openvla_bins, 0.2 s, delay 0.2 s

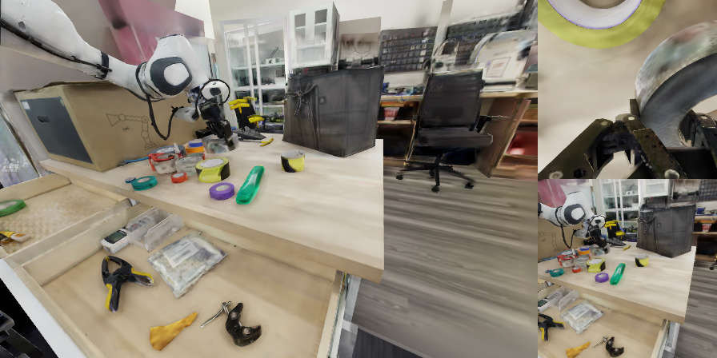R -158 -139 738, 33 73 61, -67 -28 69, 38. Camera 281, -7 -89 -44

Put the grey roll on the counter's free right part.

160 144 93 128 134 130 1
